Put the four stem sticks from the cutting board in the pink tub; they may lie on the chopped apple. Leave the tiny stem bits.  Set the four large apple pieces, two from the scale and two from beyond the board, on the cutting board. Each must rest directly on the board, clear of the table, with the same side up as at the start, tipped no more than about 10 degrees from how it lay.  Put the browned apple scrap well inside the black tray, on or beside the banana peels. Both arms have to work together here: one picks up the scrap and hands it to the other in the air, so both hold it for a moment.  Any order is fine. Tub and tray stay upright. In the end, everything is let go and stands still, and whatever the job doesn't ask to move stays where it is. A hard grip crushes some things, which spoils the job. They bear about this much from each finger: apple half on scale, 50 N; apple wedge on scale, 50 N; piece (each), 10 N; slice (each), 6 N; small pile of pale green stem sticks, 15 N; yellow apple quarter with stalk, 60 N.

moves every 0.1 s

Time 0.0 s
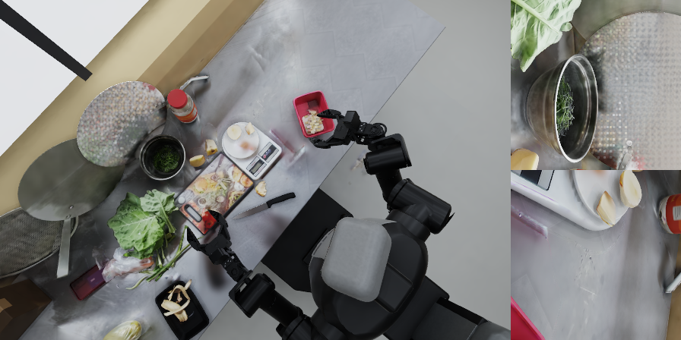C583 R549764328425558531538500592093e634755246 L442762241436526572575500566093e547757140

R487500492501495498460
R474500484501490496460
R479499488501492498460
R478498488501492498460
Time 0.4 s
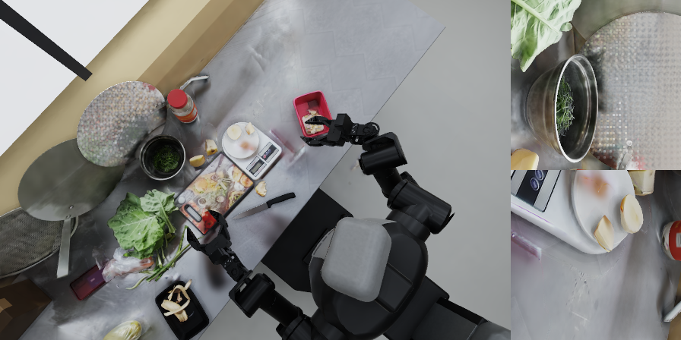C583 R542765324424561524529499596051e635755253 L442762241436526572575500566093e547757140

R473501484501490496464
R471499484502490496474
R471499484502490496487
R469499482501488496500
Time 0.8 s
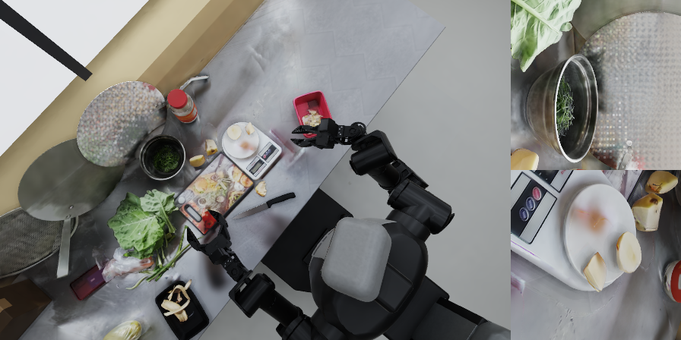C583 R531765317425565514515496599022e633754265 L442762241436526572575500566093e547757140

R472499484501489497500
R472499484502489497500
R469500482502489496500
R472499483501490496500
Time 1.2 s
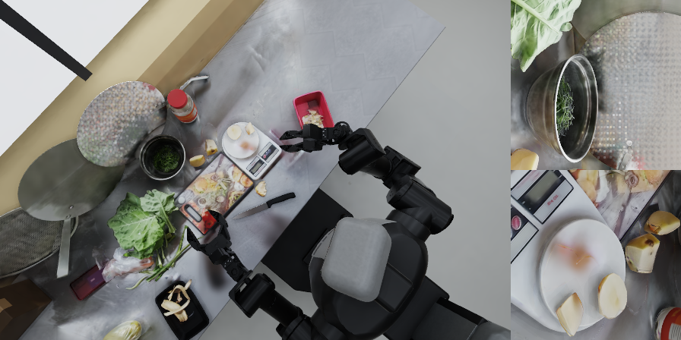C583 R520765310428569504500494600021e627752278 L442762241436526572575500566093e547757140

R471499483501489496500
R469499482502488496500
R472499484502490496500
R472499484501490496500
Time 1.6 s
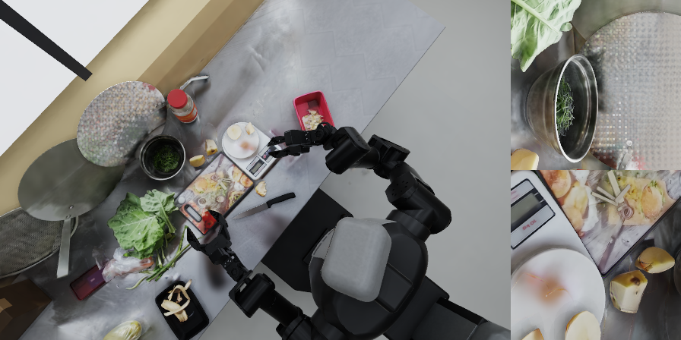C583 R508765303432573495485493599021e616748289 L442762241436526572575500566093e547757140

R469499482501488496500
R473499485501489496500
R473499485502490496500
R470499484502489496500e466490511
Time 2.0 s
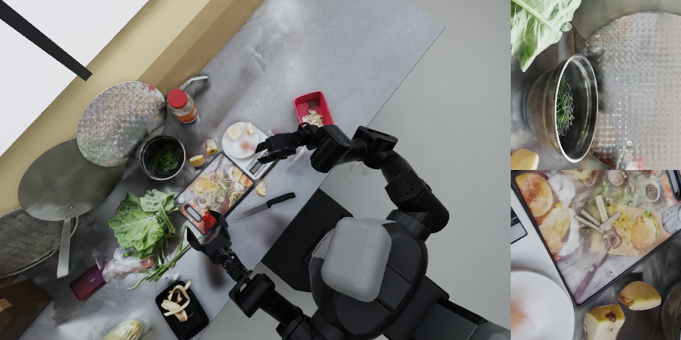C583 R497765296438577486469492595021e604743297 L442762241436526572575500566093e547757140

R473499483501490497500e468492507
R472502484501490496500
R470502482502488496500
R473500485502490496500
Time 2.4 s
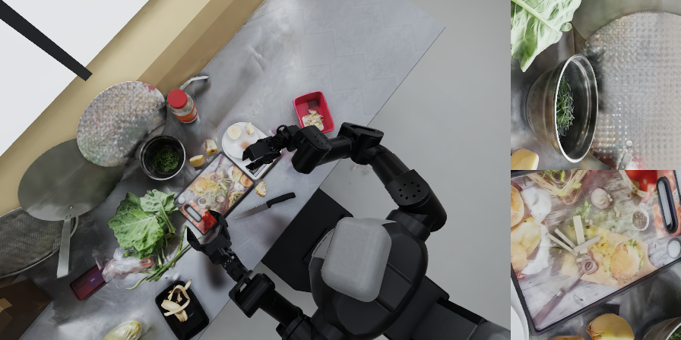C583 R486766289444580478455493589021e592738300 L442762241436526572575500566093e547757140

R474505485501490496500
R471508484501488496500
R475509484501490495500
R476512486502490496500e472492493
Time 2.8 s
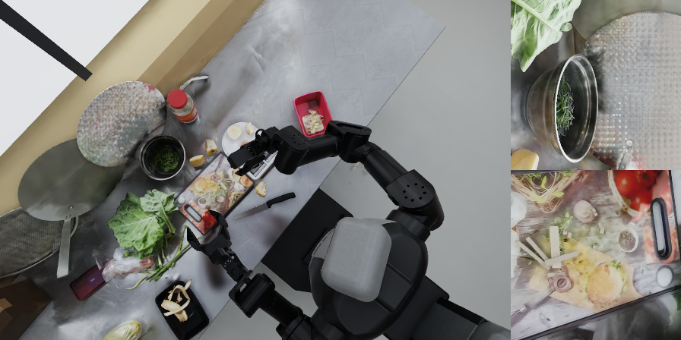C583 R475769283453584472441494581021e580733300 L442762241436526572575500566093e547757140

R474516485502488496500e472492491
R479518487501490495500
R479518488501491495500
R479520488501490496500
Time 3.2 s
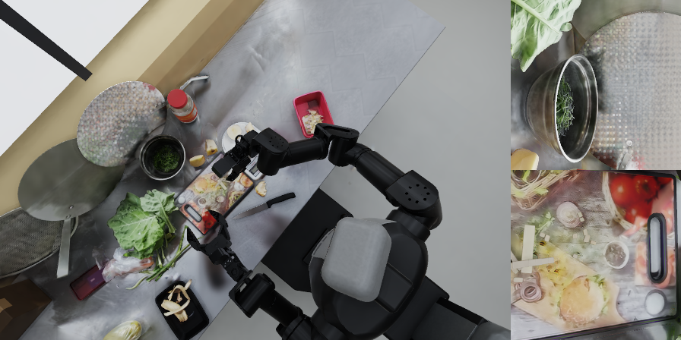C583 R466776277462586467429496571021e570730296 L442762241436526572575500566093e547757140

R482519489501491496500
R490512495501495497500
R493510496501497498500
R493512496500497498500
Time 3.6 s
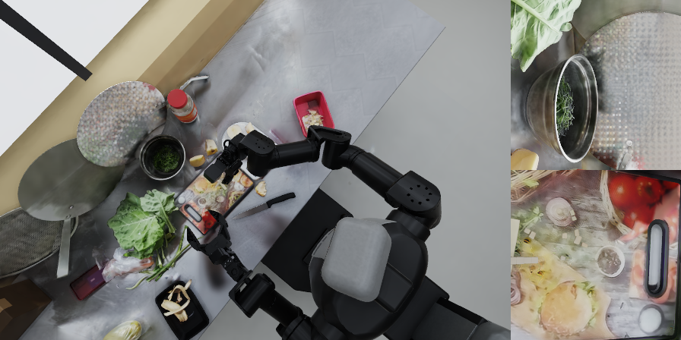C583 R461782274468588465424498565021e564727293 L442762241436526572575500566093e547757140

R494512496500497498500e491491500
R495510498500498499500e493491502
R496507500501498499500
R497507500
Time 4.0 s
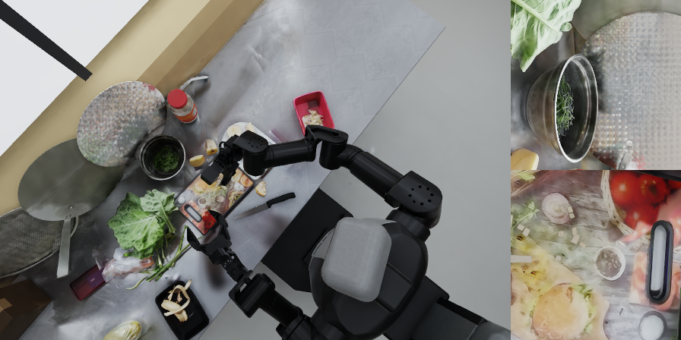C583 R459785273471589464422500563021e561725293 L442762241436526572575500566093e547757140

R497505498501498500500
R497505498
R497504499500499499500
R497504499e495492502
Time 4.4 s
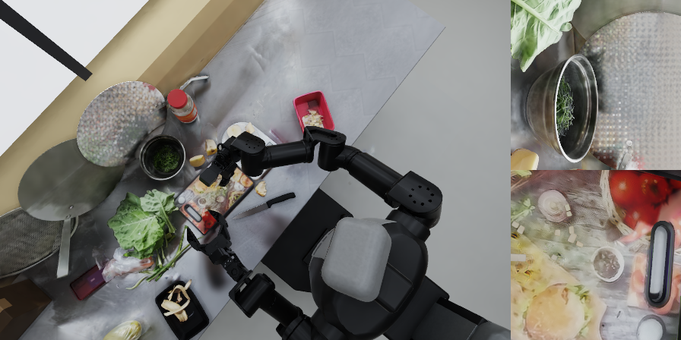C583 R458787272472589463421500561021e560724292 L442762241436526572575500566093e547757140

R498504499500499500500e497491504
R500502502
R501501503
hold
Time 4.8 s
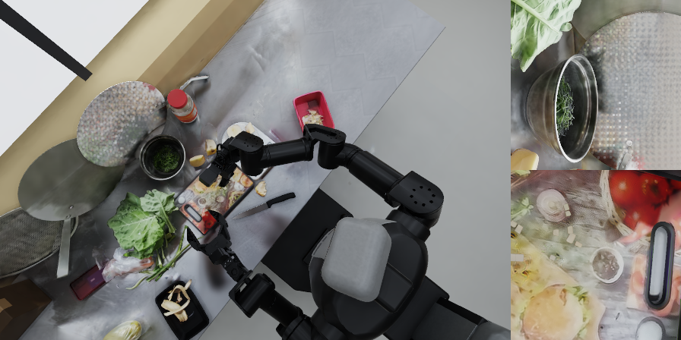C583 R458788272472589463420500560021e559723293 L442762241436526572575500566093e547757140

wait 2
R499502500
R499504499
R499505497
R499505496
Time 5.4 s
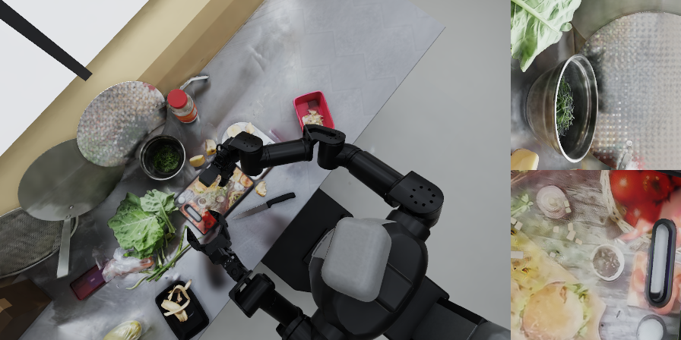C583 R457789272472589464420499560021e559723292 L442762241436526572575500566093e547757140

R500506496500501499500
R500506496
R500507496e499496502
R500507498e500496503
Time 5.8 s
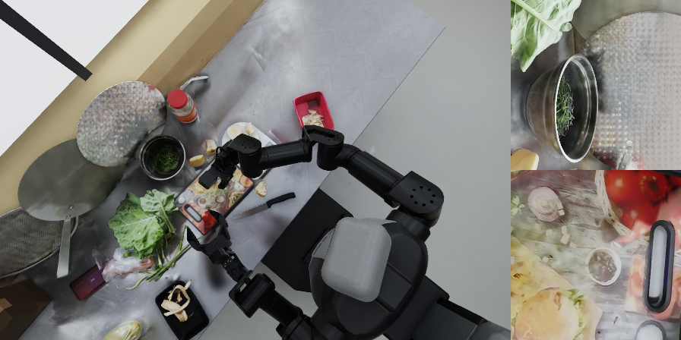C583 R457791270472589464421500561021e558723292 L442762241436526572575500566093e547757140

R501506502
R500505500
R500506499
R500507498500501500500
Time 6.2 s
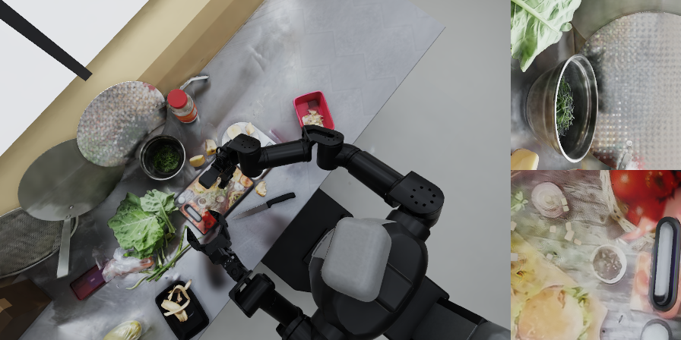C583 R457793271472589464421500561021e558722292 L442762241436526572575500566093e547757140

R500507498
R501506497e499497502
R500506498e499496503
R501506502
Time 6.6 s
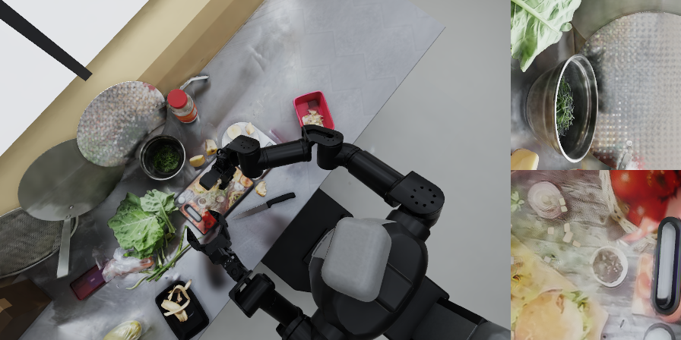C583 R457795269472589464421500562021e558722292 L442762241436526572575500566093e547757140

R500506502
R501507501
R500500500
R500500500500500500500
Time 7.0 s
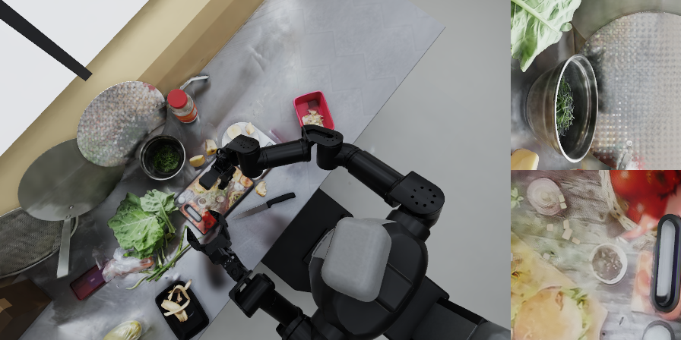C583 R456795270471589464421499562021e557722292 L442762241436526572575500566093e547757140

hold
hold
hold
R501501500500500500486
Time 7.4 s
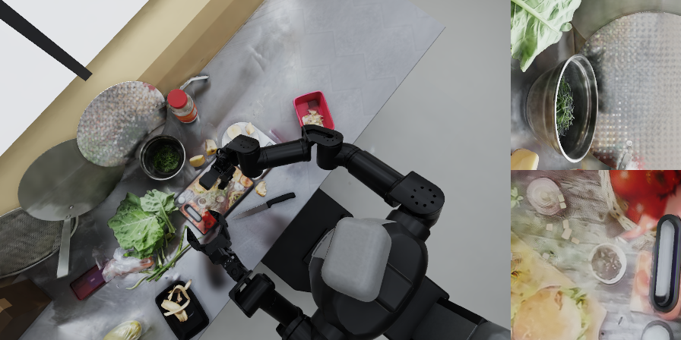C583 R456795270471589464421499561019e558722292 L442762241436526572575500566093e547757140

R501501500500500500486
R500500500500500500490
hold
R501493501
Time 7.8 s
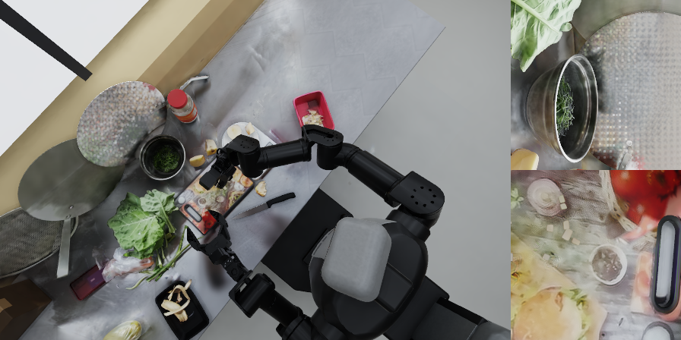C583 R457795270471589464421499561006e558721292 L442762241436526572575500566093e547757140

R501487502
R501475503
R501467504
R499476503
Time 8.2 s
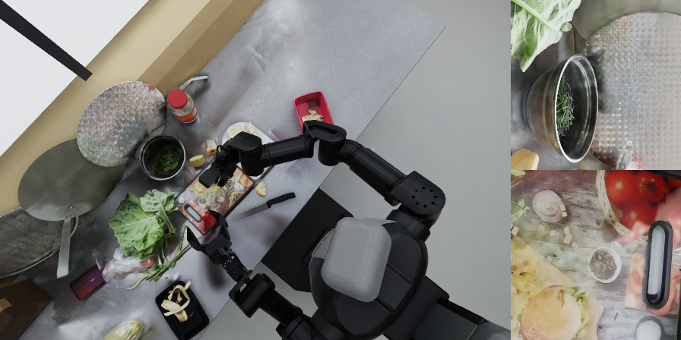C583 R458787271471589464421499562006e559719295 L442762241436526572575500566093e547757140

R498490501
R500498499
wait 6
R509490508500503500500
R519481516500506500500
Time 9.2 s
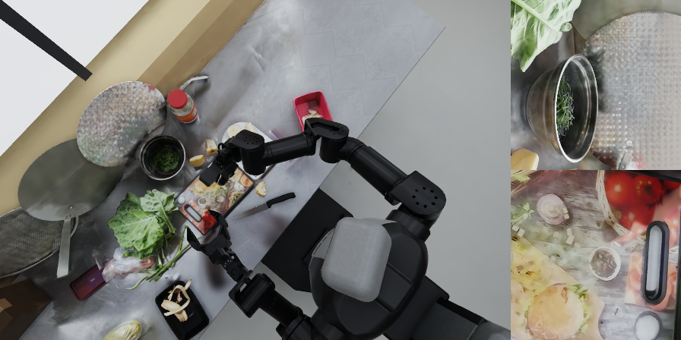C583 R460783273471589465423500564006e561718298 L442762241436526572575500566093e547757140

R523479520500507501500
R524483519499507501500
R520487516499506501500
R521490518500506501500
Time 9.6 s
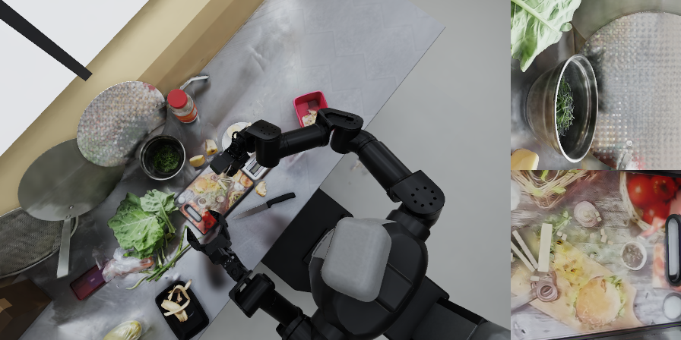C583 R469776282467589468430499571006e571719306 L442762241436526572575500566093e547757140

R524492519500506501500
R522494518500506501500
R523497518499506501500
R525499520499506500500
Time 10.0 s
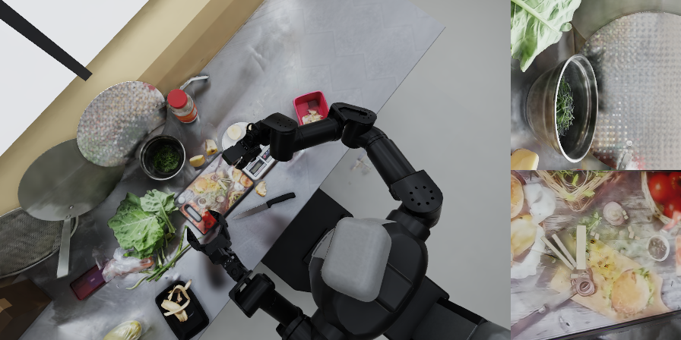C583 R479774289463588470436499577006e581720310 L442762241436526572575500566093e547757140

R524501521500506500500
R523500519500506501500
R526501521500507500500
R523502520500506500500
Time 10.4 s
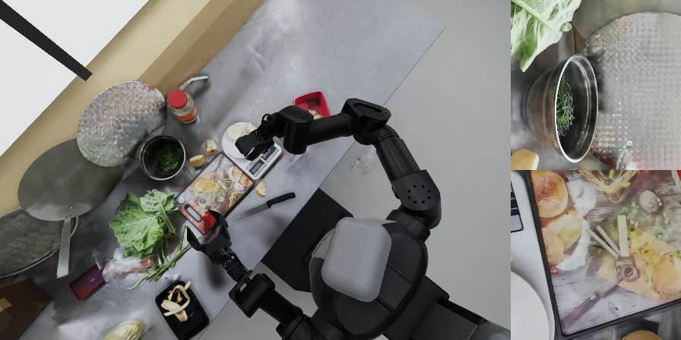C583 R489774298461588474444499583006e592721313 L442762241436526572575500566093e547757140

R523501519499506501500
R526501521499507501500
R524501521500506500500
R524501520500506500500
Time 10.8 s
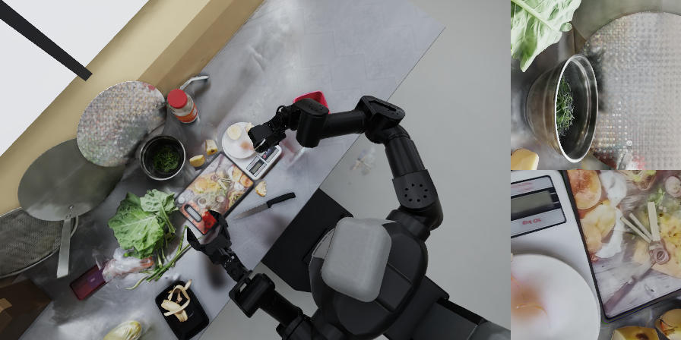C583 R498774306458588477451499587006e602722315 L442762241436526572575500566093e547757140

R526501522500507500500
R524501520500506500500
R524501519500506500500
R526501522500507501500
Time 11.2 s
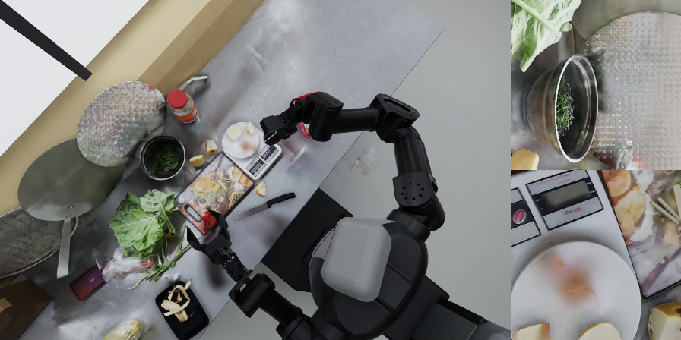C583 R508774315456588481459499591006e613722315 L442762241436526572575500566093e547757140

R524501521500507500500
R525502520499506500500
R526501521499506501500
R525502522500507500500e523501494
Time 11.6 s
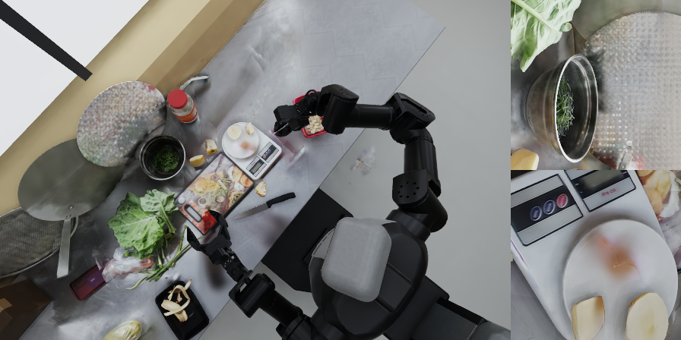C583 R518774324454587484467500594006e623721314 L442762241436526572575500566093e547757140

R524501520500507500500e521501494
R527502521500507500500
R525501521500506500500
R525501521500506500500
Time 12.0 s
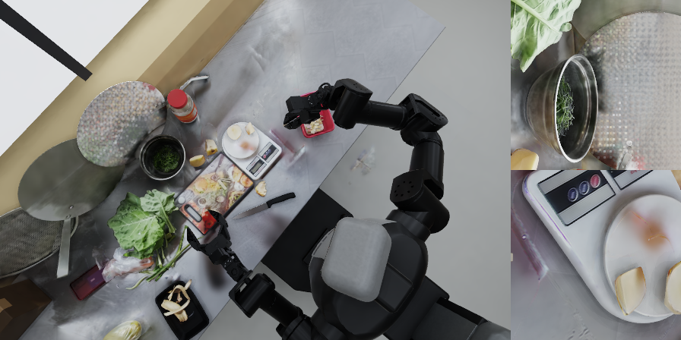C583 R528774332452587488475500597006e632720312 L442762241436526572575500566093e547757140

R527502523500507500500
R525502522500507500500
R525502521500507500500
R528502523500507500500
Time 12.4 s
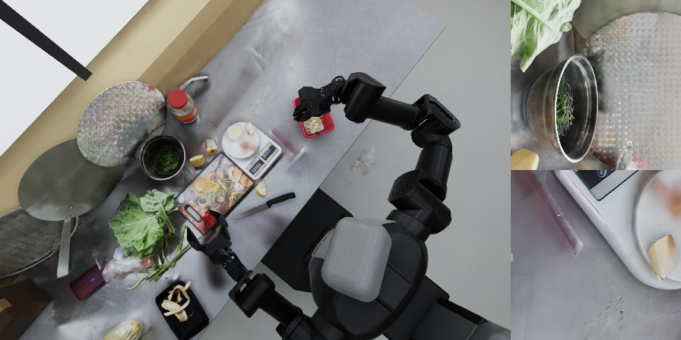C583 R537773340451587492484500599006e639718309 L442762241436526572575500566093e547757140

R526502522500506500500
R526502521500506500500
R528502522499507500500
R526502520499507500500
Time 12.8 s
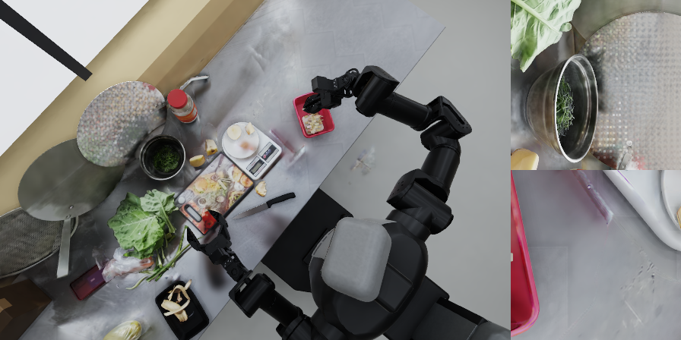C583 R548774349450587496493500600006e646717307 L442762241436526572575500566093e547757140

R521514516500506500500
R516523513500504500500
R514525509499503499500
R508521506
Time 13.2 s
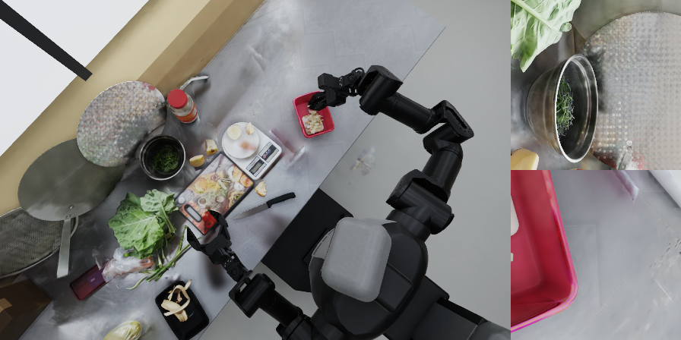C583 R553780354450586499497500600006e648719304 L442762241436526572575500566093e547757140

R504519502e498512493
R502519499e498512494
R500515498
R500511500
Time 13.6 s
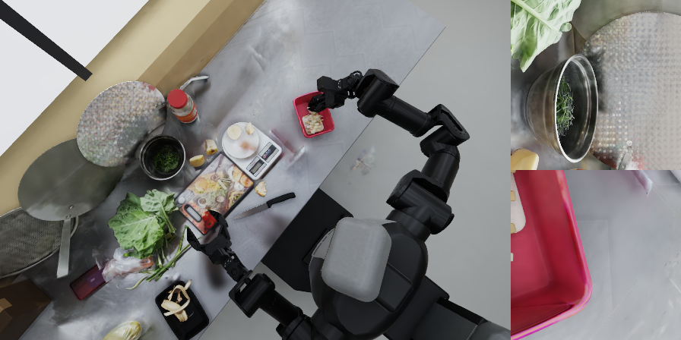C583 R554786354450587499498500600006e648722302 L442762241436526572575500566093e547757140

R501509500
R501508500
R501508500
R501508500
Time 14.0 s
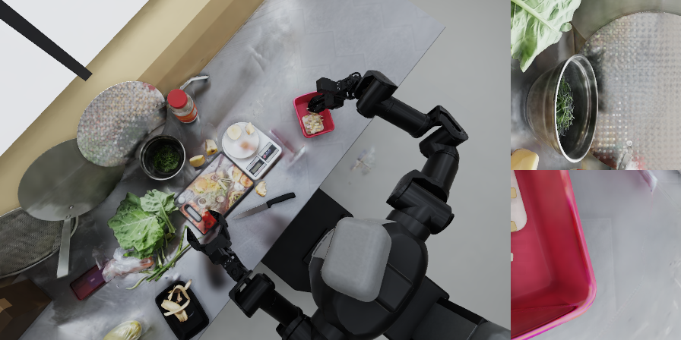C583 R554789354450587499498500600006e647723301 L442762241436526572575500566093e547757140

R501508500
R500507500
R500504500
R500502500
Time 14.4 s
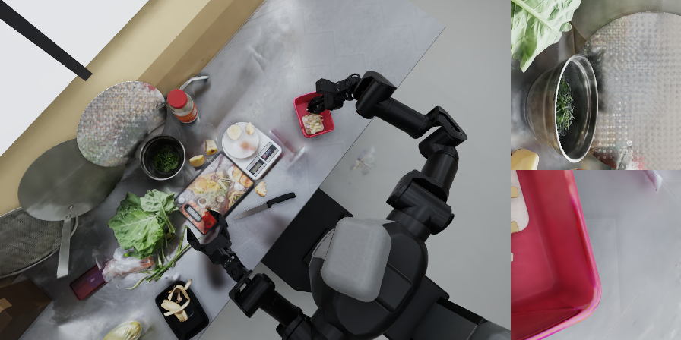C583 R554791354450587499498500600006e647723301 L442762241436526572575500566093e547757140

hold
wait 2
R500491501500501500540
R501481501500501500540
R494463497500500501536
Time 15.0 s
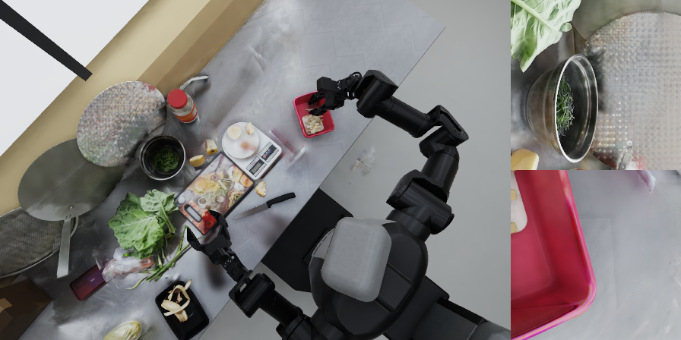C583 R554786354450587499499501600038e647722302 L442762241436526572575500566093e547757140

R490454492500501500517
R480467485501502501507
R473485480502502501500
R473497475500502501500
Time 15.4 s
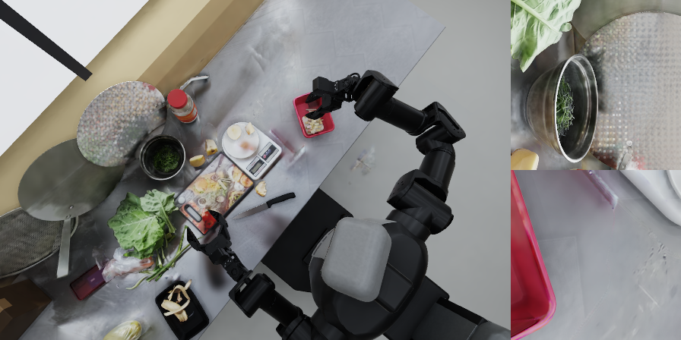C583 R547776348451587502503500600050e643723304 L442762241436526572575500566093e547757140

R472497476500502501500
R471498475500503501500
R472498475500503501500
R472497475500502501500
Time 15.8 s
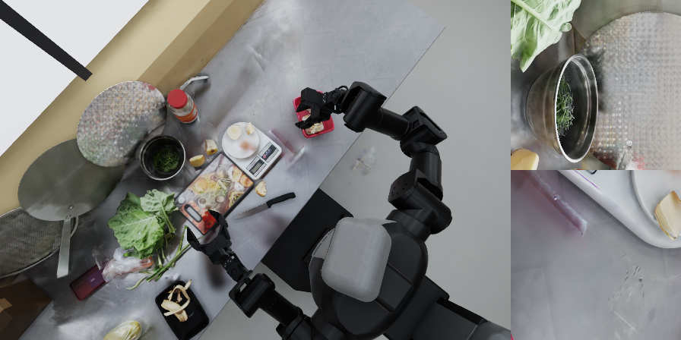C583 R537776338451587504509500600050e634729305 L442762241436526572575500566093e547757140

R471497476500503501500
R474497477
R475497479500505500500e483484518
R471497475500505500500e477492514
